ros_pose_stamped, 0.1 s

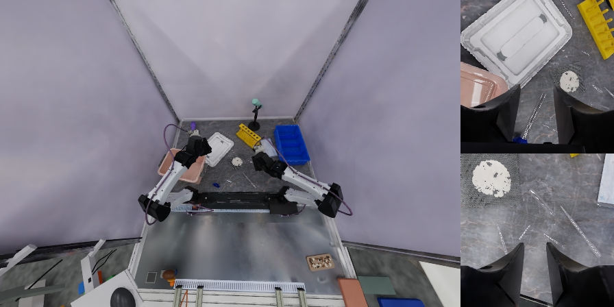R 208 -134 142, 66 24 -71, 35 -93 1, 30. L 277 199 235, 78 -11 -62, 11 -94 32, 43. Camera -164 12 955, 49 4 -87, 1 -100 -4
right_pose: {position: {x: 0.2084, y: -0.1340, z: 0.1416}, orientation: {x: -0.910, y: -0.169, z: -0.374, w: 0.063}}
right_gripper: {position: 0.0302}
left_pose: {position: {x: 0.2773, y: 0.1985, z: 0.2352}, orientation: {x: 0.891, y: 0.121, z: 0.420, w: 0.121}}
left_gripper: {position: 0.0427}

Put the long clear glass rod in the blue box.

right_pose: {position: {x: 0.1812, y: -0.1235, z: 0.1129}, orientation: {x: -0.926, y: -0.212, z: -0.305, w: 0.062}}
right_gripper: {position: 0.0298}
left_pose: {position: {x: 0.2800, y: 0.2162, z: 0.2386}, orientation: {x: 0.897, y: 0.190, z: 0.383, w: 0.118}}
left_gripper: {position: 0.0416}
